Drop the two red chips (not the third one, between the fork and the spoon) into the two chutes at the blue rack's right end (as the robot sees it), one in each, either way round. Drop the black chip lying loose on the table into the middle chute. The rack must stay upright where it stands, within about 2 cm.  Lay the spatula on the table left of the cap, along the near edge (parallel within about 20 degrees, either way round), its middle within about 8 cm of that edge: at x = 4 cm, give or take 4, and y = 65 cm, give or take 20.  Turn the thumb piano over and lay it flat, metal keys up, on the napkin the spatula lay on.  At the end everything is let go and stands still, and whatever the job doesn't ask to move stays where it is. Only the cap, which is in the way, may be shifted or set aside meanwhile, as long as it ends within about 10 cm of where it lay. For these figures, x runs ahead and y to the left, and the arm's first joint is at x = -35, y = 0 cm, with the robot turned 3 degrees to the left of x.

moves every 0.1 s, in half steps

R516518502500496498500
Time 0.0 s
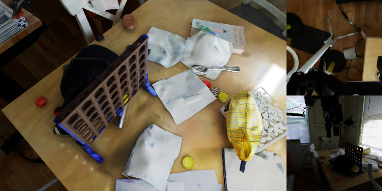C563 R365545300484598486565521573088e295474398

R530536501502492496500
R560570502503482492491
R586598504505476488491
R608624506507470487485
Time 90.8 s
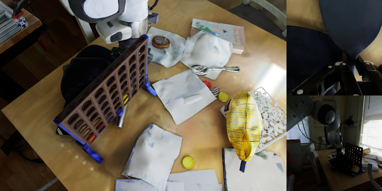C563 R489634339496599487597500477020e389509335

R506454537517500496490
R509444571518500498490
R513442612514498499490
R517444632508498501490
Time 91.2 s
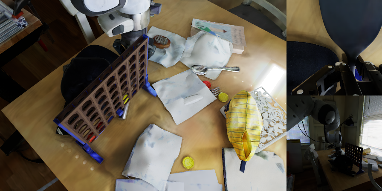C563 R493631348500600493597499477019e389508336

R518450642
R516452642500504504490
R514452640497510508490e524490583
R513452638497514508490e524496587
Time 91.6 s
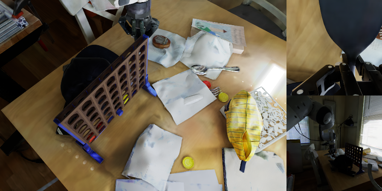C563 R496627370501600493597498476019e393508345

R513454636495520510490
R513458636493522509490
R513470636495530510490
R513486636495536508490
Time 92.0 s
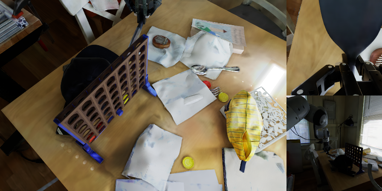C563 R498624392499599489594497465019e397510359

R513508630497544508490
R514522626499550510490
R514532606501548510490
R516534588503544508490e519584590
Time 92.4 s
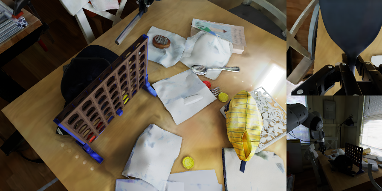C563 R499629411496599487584497446019e401519372

R513530554503530508490e511564569
R509522529503518508490
R507508515503510506490
R501502506505508507490
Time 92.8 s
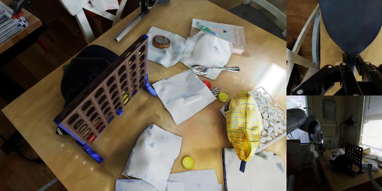C563 R501634416495599487579496439019e402526380

R496498504505506509490
R494498503505504509490e499506512
R492496503505504509490e499504512
R489496505505502509490
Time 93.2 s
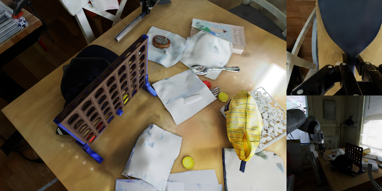C563 R502634416494599487577496436019e402527381

R489496505505500509490
R487496505505498509490
R487496505505498509490
R487496505505498509490
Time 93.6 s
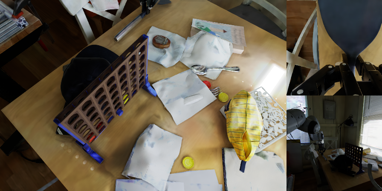C563 R502634416493599488577498436019e402527381

R489496505503498506490
R496496504
R500494502
R502494500
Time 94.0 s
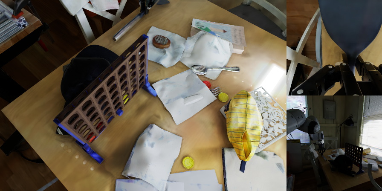C563 R501634417491599489577500437019e402527381

R502494500
R502496500
hold
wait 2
R500498500500500500523
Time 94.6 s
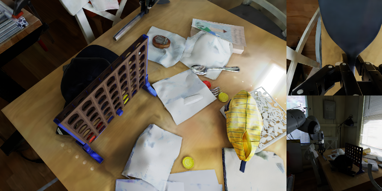C563 R501634417491599489578500437019e402527381

R500498500500500500523
R500498500500500500523
R498500502500500500516
R498500502500500500507
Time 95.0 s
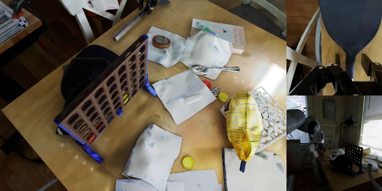C563 R501634417491599489577500437042e402527381

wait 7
R500480496
R500460496
R501426488
R502398478500498500500
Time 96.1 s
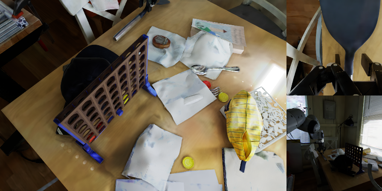C563 R502629417491599489577500437042e401525381

R498380456500494500506e473410485
R492376435502490500506e468398477
R484378416500488502511
R477382403500486502506
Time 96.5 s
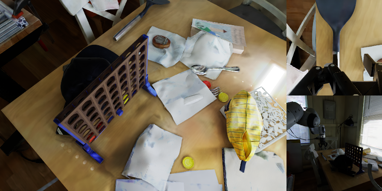C563 R503611409493599489580499441052e398514378

R475392405500486502509
R473400409500486502500
R473420429500488502506
R475438447502492502500
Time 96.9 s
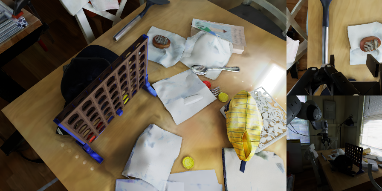C563 R502597396493599488584499446060e394504373

R477464470502494502500
R481484486
R484494494
R488498497
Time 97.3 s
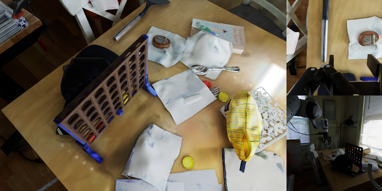C563 R501594394493599487585499447061e392501372

R490496497
R492494497
R494494495
R496494496
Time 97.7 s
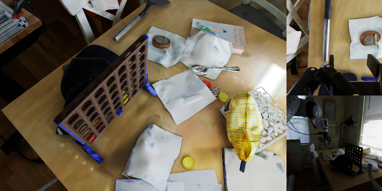C563 R500593394492599488585501447061e392500371

R498498496
hold
R504502500
R506504501
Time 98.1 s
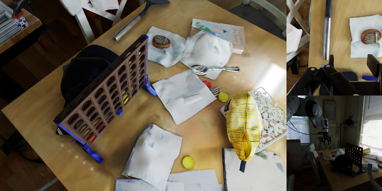C563 R499593393492599488585501447061e391499371

R506504501
R506502503
R506502503
R504500502
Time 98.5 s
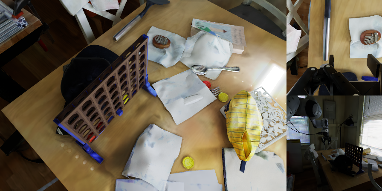C563 R500593393492599489585500447061e391499371

hold
hold
hold
hold
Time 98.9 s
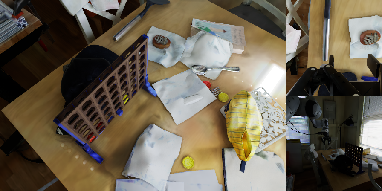C563 R500593393493599489585500447061e391499371

hold
hold
hold
hold
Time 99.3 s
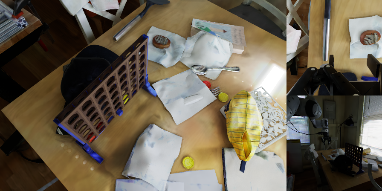C563 R500593394493599489585500448061e391499371

hold
hold
hold
hold
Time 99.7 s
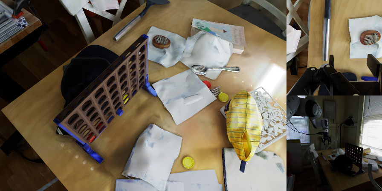C563 R500593394493599488585500448061e391499371

done
